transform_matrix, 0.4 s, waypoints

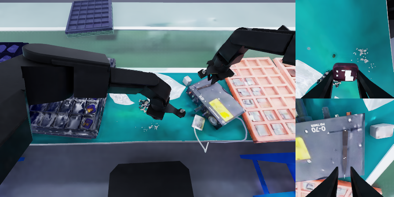R 593 -302 106, 1 -1 -100, 95 32 0, 21. L 455 -32 57, 0 1 -100, -90 44 1, 39. Base. Camera 221 22 603, 50 -3 -87, -5 -100 1
right matrix: -0.325 0.946 0.005 0.593 0.946 0.325 -0.007 -0.302 -0.008 0.003 -1.000 0.106; gripper: 0.021
left matrix: -0.436 -0.900 -0.004 0.455 -0.900 0.436 0.012 -0.032 -0.009 0.008 -1.000 0.057; gripper: 0.039
base: 0.000 0.000 0.000

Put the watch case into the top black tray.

right gripper: 0.022
left matrix: -0.359 -0.933 -0.013 0.446 -0.933 0.359 0.002 0.056 0.002 0.013 -1.000 0.103; gripper: 0.035
base: 0.000 0.000 0.002
